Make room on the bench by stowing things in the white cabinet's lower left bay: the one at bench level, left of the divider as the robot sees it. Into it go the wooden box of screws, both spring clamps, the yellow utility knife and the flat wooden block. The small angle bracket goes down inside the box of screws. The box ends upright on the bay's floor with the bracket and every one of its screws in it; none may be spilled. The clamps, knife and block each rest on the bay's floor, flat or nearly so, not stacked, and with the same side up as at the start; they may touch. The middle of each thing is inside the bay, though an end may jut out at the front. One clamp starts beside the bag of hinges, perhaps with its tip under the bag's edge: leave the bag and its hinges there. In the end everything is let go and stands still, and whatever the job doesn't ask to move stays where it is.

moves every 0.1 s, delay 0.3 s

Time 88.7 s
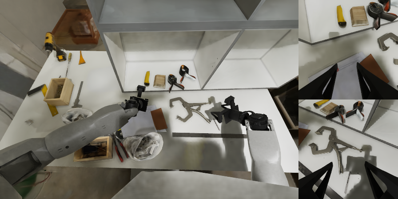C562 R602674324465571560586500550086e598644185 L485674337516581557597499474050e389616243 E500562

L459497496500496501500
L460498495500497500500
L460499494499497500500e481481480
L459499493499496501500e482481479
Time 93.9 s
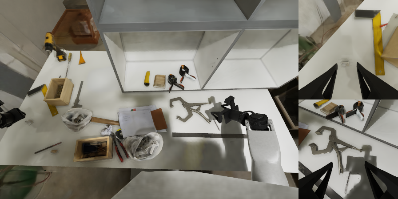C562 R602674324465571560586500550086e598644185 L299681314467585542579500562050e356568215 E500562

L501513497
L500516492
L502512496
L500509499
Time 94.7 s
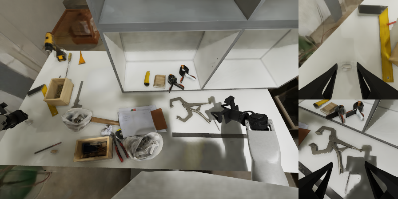C562 R602674324465571560586500550086e598644185 L297688315466584542578500563050e359576216 E500562

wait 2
L502509496500499500500
L503518492500498500500
L503523493
L504524496
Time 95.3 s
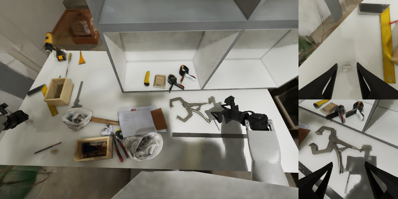C562 R602674324465571560586500550086e598644185 L297689315466584542578500563050e359578217 E500562

L502518499
L502511502
L501504502
hold
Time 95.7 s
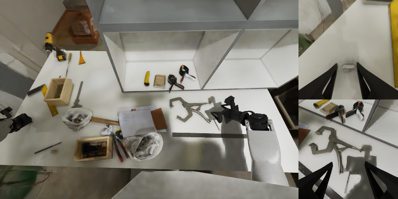C562 R602674324465571560586500550086e598644185 L297697312466585540577501564050e361583217 E500562

L500499500500500500460
L500499501500500500460
L500499500500500500464
L500499500500500500473
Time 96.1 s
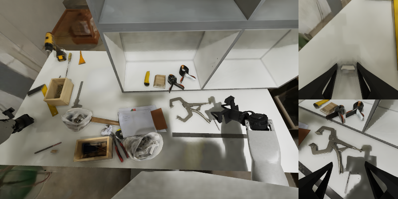C562 R602674324465571560586500550086e598644185 L298699312466585540577500564043e362585218 E500562

L500486500500500500473
L500473500500500500473
L506459509499504499490
L505450515498507500490
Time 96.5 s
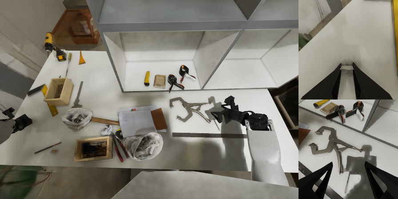C562 R602674324465571560586500550086e598644185 L298699312466585541577500564028e362584218 E500562

L512459522499510500490
L518470529500512500490
L514484520500508499490
L519489519499508498490
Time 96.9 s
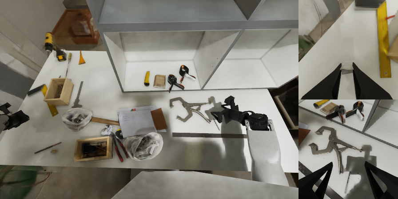C562 R602674324465571560586500550086e598644185 L301686316470586541581500559028e358575216 E500562

L520485522498510499490
L515487519499507499490
L517483525501507499490
L519484524499510499490
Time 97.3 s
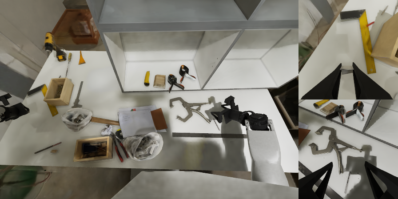C562 R602674324465571560586500550086e598644185 L307679324476587543588501548028e357571217 E500562

L515487519499507499490
L517489522500506499490
L520490525500508500490
L525489531500510499490
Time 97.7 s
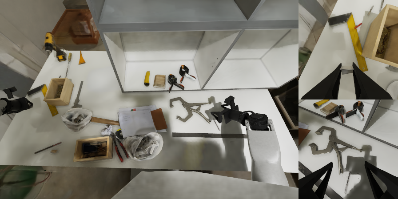C562 R602674324465571560586500550086e598644185 L313673332482588544593501537028e358572220 E500562

L526491533500509498490
L525493534501508499490
L523496532501506500490
L524497529500506499490
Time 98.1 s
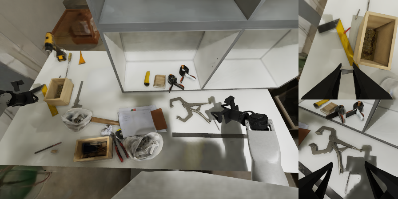C562 R602674324465571560586500550086e598644185 L321670341487588545597501526028e359575223 E500562

L522499526500506499490
L518498523501505499490
L513497519501503500490
L510498513500502500490
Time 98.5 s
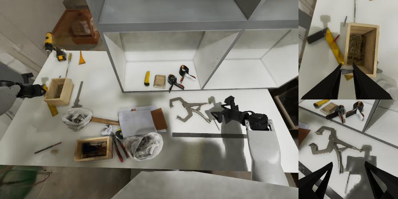C562 R602674324465571560586500550086e598644185 L330669352492588546599500516028e362581230 E500562

L508498511500502500490
L506498509
L506498508500502500490
L505499507
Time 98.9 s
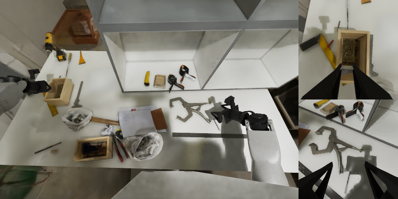C562 R602674324465571560586500550086e598644185 L335669359494588547599500512028e365584234 E500562

L505499506
L505499507500501499490
L505499506
L502499504
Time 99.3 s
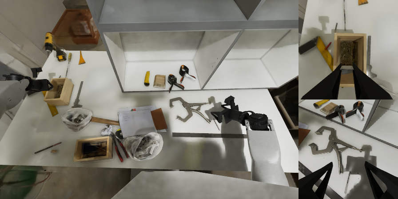C562 R602674324465571560586500550086e598644185 L337669362496588547600500509028e366586237 E500562

L501498502
hold
hold
hold
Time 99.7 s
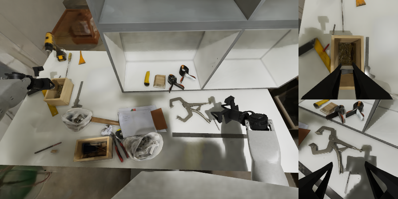C562 R602674324465571560586500550086e598644185 L338669364497588547600499508028e367587238 E500562

L499509500500501501490
L499520501
L501527501
L504527501
L504524502
L501523502
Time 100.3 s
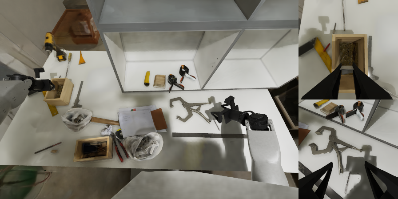C562 R602674324465571560586500550086e598644185 L337674363496588546600501508028e368588240 E500562

L500522501
L501522501
L502513501
L502504502
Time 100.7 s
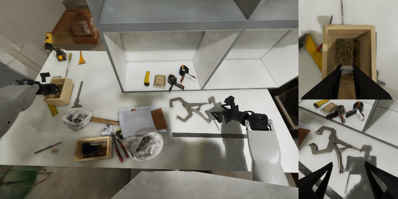C562 R602674324465571560586500550086e598644185 L337684363496589546600500508028e372593243 E500562

L502498502501500499514
L500497502501500500509
L499497501500500500508
L499497500
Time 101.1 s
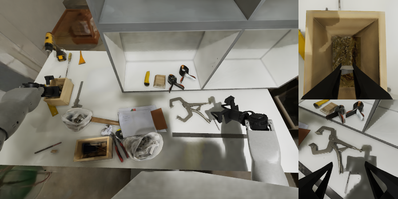C562 R602674324465571560586500550086e598644185 L339690363497589546600500508028e374597245 E500562

L500486501
L499475500
L501459500501500500509
L500451500502500500509
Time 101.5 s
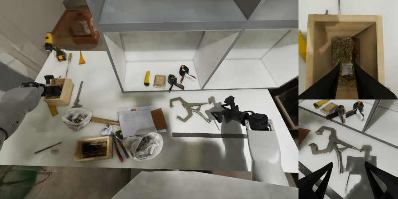C562 R602674324465571560586500550086e598644185 L339689364497589546600499507036e374596245 E500562

L509466502504500500506
L514488500504500501500
L519503498503500500500
L523509498501501499500
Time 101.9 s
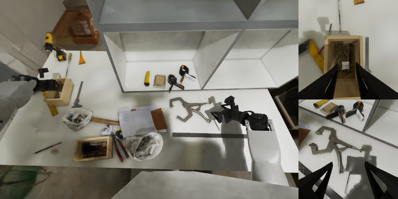C562 R602674324465571560586500550086e598644185 L340672366497587550600499507044e369590240 E500562

L516504500502501500500
L511500502
L510499502502500499500
L509501501502500500500
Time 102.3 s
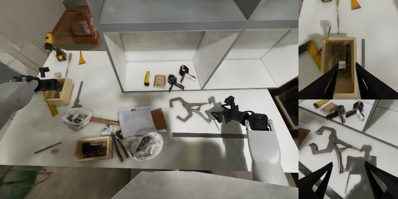C562 R602674324465571560586500550086e598644185 L346672366496585553600500508045e367588237 E500562

L509502500502500500500
L510503500
L508502500501500499500
L505500500
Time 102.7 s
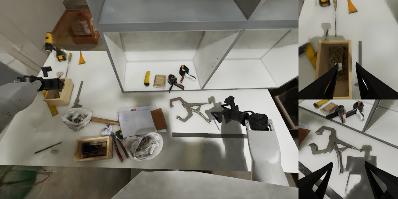C562 R602674324465571560586500550086e598644185 L349671367496583556600500507045e367589236 E500562

L503500499
L501501499
hold
hold
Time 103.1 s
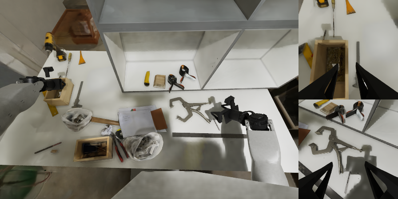C562 R602674324465571560586500550086e598644185 L352671368497582557600499507045e367589235 E500562

L498511500
L496522501
L494526501
L504529500
L506523501
L503516502
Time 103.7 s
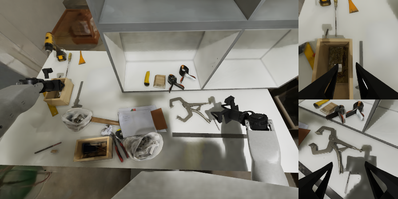C562 R602674324465571560586500550086e598644185 L348676367495582557600500508045e368591236 E500562

L500510502
L500506502
L500501502
hold
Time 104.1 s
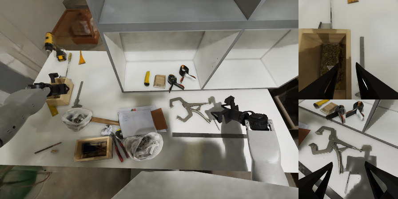C562 R602674324465571560586500550086e598644185 L351685367497582557600499508045e371596239 E500562

L499499501500500501460
L499499501500500501460
L500499500500500500470
L499499500500499500490
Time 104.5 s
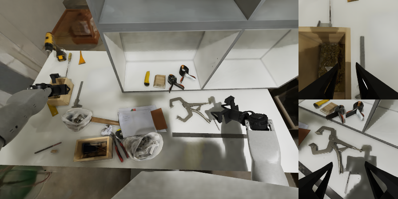C562 R602674324465571560586500550086e598644185 L351686367497582557600499508038e372597239 E500562

L500499500500499500490
L500500500500500500490
L501492500
L500485500
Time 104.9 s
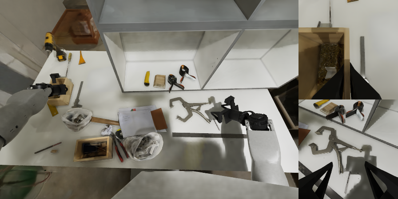C562 R602674324465571560586500550086e598644185 L351686368496582557600499507011e372597239 E500562

L499466500
L498446502
L494432507503500501490
L486422515506499503490e484472488
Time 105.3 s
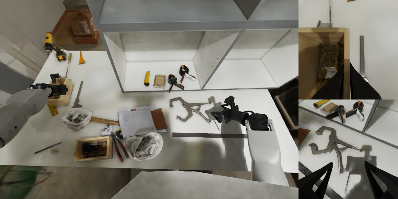C562 R602674324465571560586500550086e598644185 L352686366497583555600499508011e371595238 E500562

L483441515506499504490e490482493
L487467511505499504490
L494489504502500503490
L500492504
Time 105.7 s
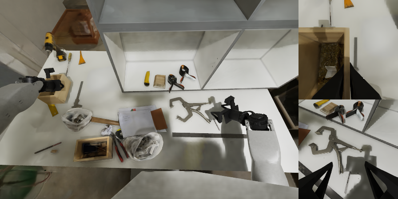C562 R602674324465571560586500550086e598644185 L353668365499585553600496507011e366588234 E500562

L498485509504500501490
L494478514506499502490
L492480512505499502490
L495488505
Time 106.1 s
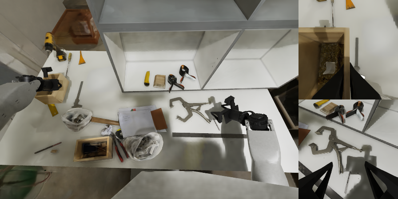C562 R602674324465571560586500550086e598644185 L353669364498585552600498507011e365587233 E500562

L498497500
hold
hold
hold
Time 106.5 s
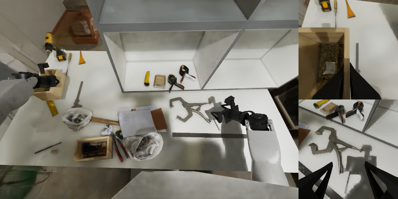C562 R602674324465571560586500550086e598644185 L351663367496583556600499508011e365586233 E500562

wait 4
L512491495
L524484491
L530480489
L531485488500503499490
L529492485
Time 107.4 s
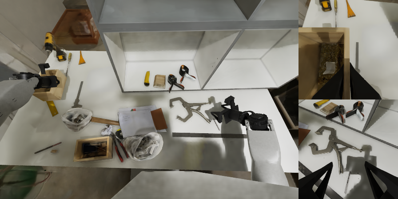C562 R602674324465571560586500550086e598644185 L353662366495583556600500509011e364585232 E500562

L530496483499502501490
L533498483499503500490
L535497485500504499490
L534497487500503500490
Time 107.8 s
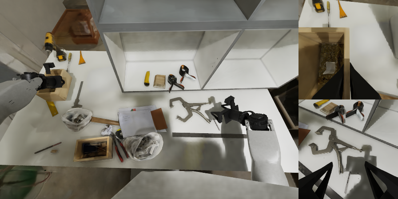C562 R602674324465571560586500550086e598644185 L366657361497583556600499506011e361580227 E500562

L532498486500503501490
L533498486500503500490
L534498485500503500490
L534499485500503500490
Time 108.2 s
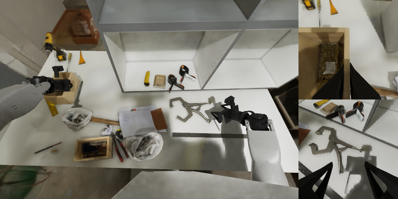C562 R602674324465571560586500550086e598644185 L380657355500583556600499501011e360577224 E500562

L535500485500503500490
L535500485499503500490
L535500485499503500490
L536500485500504499490
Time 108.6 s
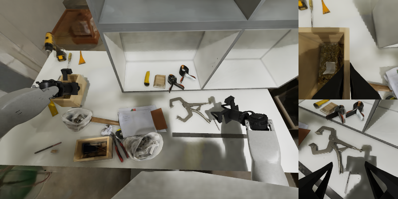C562 R602674324465571560586500550086e598644185 L394657350502582557600499498011e359576222 E500562

L537500485500504499490
L537502484499503500490
L537502485499503500490
L539501486500504499490
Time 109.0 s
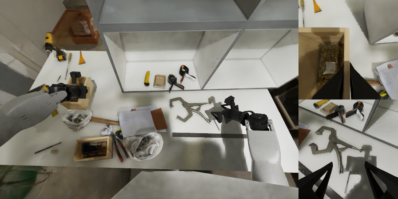C562 R602674324465571560586500550086e598644185 L407656345505582556600499493011e359577221 E500562

L540501486500504499490e507519498
L539502487500504500490e509523499
L538504486499504500490
L541506485498504500490
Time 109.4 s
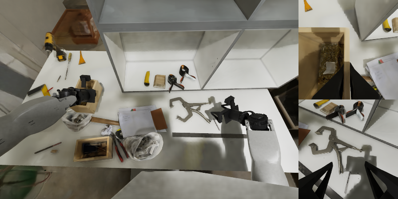C562 R602674324465571560586500550086e598644185 L420656339507583556599499490011e361580221 E500562

L542504488499504500490
L542502491500504499490
L543501493501504499490
L542502494501504500490
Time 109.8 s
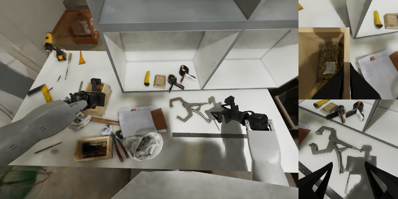C562 R602674324465571560586500550086e598644185 L434658335508583555599499486011e364588222 E500562

L542503494500504500490
L544503495500505499490
L545503497500505499490
L543503498501504500490
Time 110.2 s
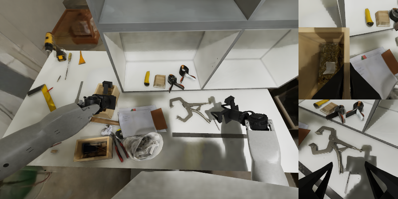C562 R602674324465571560586500550086e598644185 L448660332510583555598499483011e369598224 E500562

L542503502501504500490
L543505504500504500490
L543505506500503500490
L540505514e528521524
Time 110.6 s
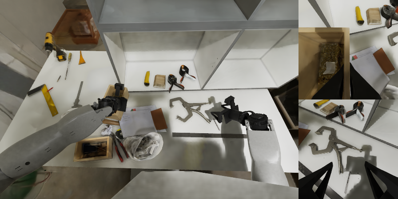C562 R602674324465571560586500550086e598644185 L462662331513583554598499478011e377608228 E500562

L537506520501501499490e528518527
L533505525501500499490
L523502532502497500490
L520504534501497501490
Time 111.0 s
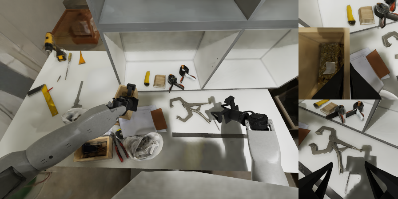C562 R602674324465571560586500550086e598644185 L476667334514584553597499476011e386617234 E500562

L518506533500497500490
L515505535500497500490e524505528
L512504536501497501490e522502528
L510501538501497501490
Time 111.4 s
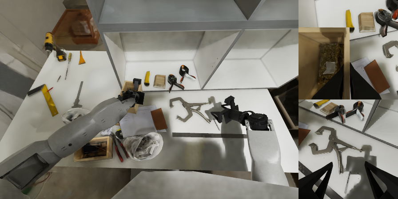C562 R602674324465571560586500550086e598644185 L482670346511583555598499482011e396623243 E500562

L508499540502497500490
L509499539501497500490
L508500538501497500490
L507499538
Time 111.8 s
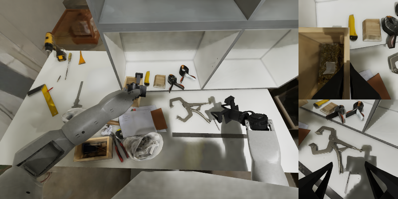C562 R602674324465571560586500550086e598644185 L483674360507583555599500488011e404625252 E500562

L506497539501499500490
L504496539500498501490
L504497539e520490529
L507496535501499500490e518489527
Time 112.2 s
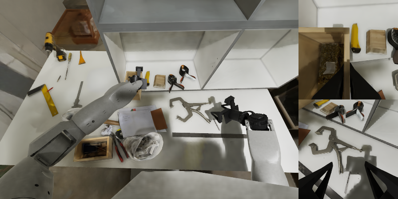C562 R602674324465571560586500550086e598644185 L483676374505583556600499493011e412625260 E500562

L506495531
L506494525
L507495515500501501490
L508500510
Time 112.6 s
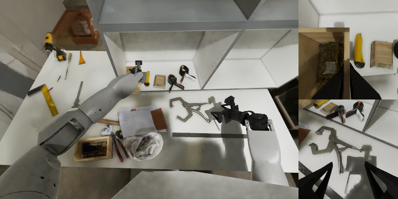C562 R602674324465571560586500550086e598644185 L482678388502583556600499497011e418622269 E500562

L509503508
L508504507501501500490
L508502506
L508499505e503493508
